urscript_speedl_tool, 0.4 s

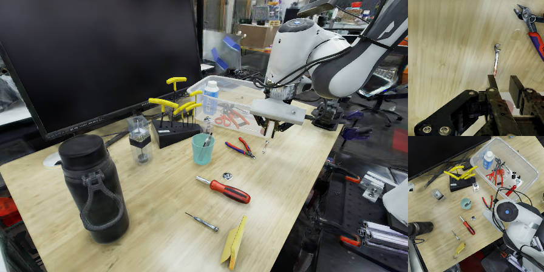R 243 356 575, 11 97 22, -90 1 44, 22. Camera 434, 3 55 83, 100 -5 0

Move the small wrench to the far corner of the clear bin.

speedl(in_tool([0.000, -0.001, 0.098, -0.02, 0.01, -0.06]), a=5)
rq_move(190)
